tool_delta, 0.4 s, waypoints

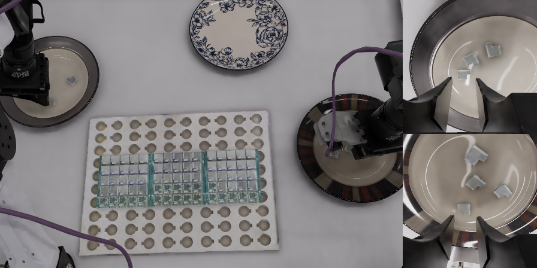R 272 810 284, -20 98 -4, -21 0 98, 31. L -404 808 418, -35 93 -10, -15 5 99, 32. Camera 854, -7 93 36, 100 8 0

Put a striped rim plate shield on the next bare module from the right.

R506499501503503499501 L500500500499500500501
